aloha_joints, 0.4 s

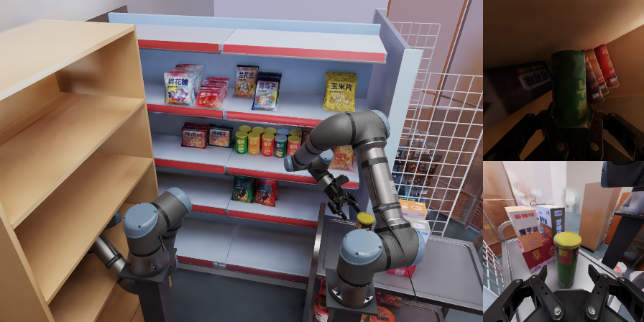R joints -67 -139 -90 -104 70 168, 458 -417 185, -64 -64 -43, -71 70 1, 87. L joints -24 -253 107 -221 -168 16, 83 861 116, -81 59 -2, -55 -74 39, 68. Camera -843 -132 1272, 83 14 -54, 17 -99 0
[-0.420, -4.420, 1.876, -3.857, -2.934, 0.283, 0.77, -1.176, -2.426, -1.565, -1.807, 1.216, 2.940, 1.00]

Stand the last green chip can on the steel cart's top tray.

[-0.477, -4.419, 1.874, -3.835, -2.919, 0.312, 0.31, -1.176, -2.426, -1.565, -1.807, 1.216, 2.940, 1.00]
